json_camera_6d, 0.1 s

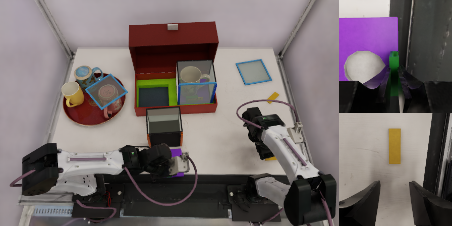R 386 145 920, 66 33 68, 8 87 -49, 46. L -11 239 929, 58 36 73, 7 87 -48, 12. Camera 981, -1 -49 -87
{"right": {"position": [0.386, 0.145, 0.920], "rotation": [0.748, -0.378, -0.545, 0.079, 0.867, -0.493], "gripper": 0.046}, "left": {"position": [-0.011, 0.239, 0.929], "rotation": [0.814, -0.330, -0.478, 0.069, 0.872, -0.484], "gripper": 0.012}}

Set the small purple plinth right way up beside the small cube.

{"right": {"position": [0.386, 0.145, 0.920], "rotation": [0.748, -0.378, -0.545, 0.079, 0.867, -0.493], "gripper": 0.046}, "left": {"position": [-0.011, 0.239, 0.929], "rotation": [0.813, -0.330, -0.479, 0.069, 0.872, -0.484], "gripper": 0.000}}
